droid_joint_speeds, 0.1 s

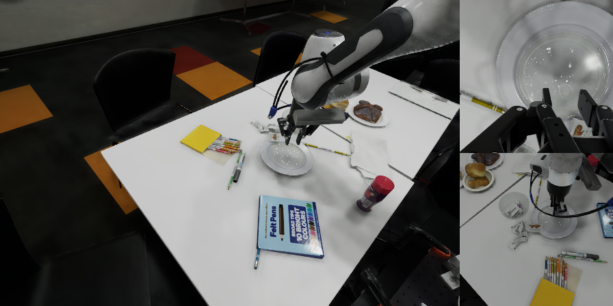R joints 11 34 -14 -114 11 145 19, 599 -31 71, -3 -2 -100, 50 87 -4, 35. Camera 256 525 603, 54 -45 -71, -57 -82 9

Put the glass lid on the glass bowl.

[0.03, 0.04, -0.02, 0.00, -0.03, 0.03, 0.05, 0.60]
